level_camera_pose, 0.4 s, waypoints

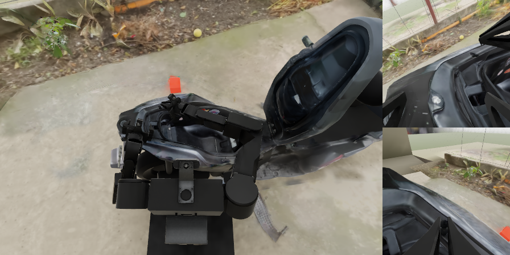R -172 1046 685, -86 22 46, 47 0 88, 9. L -276 1019 552, 1 36 93, 95 29 -12, 99. Camera 2066, -2 89 46, 100 2 0
R457762421414522546547500588009 L431755388501536593595529488099

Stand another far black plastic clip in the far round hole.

R455765422414523545546500589004
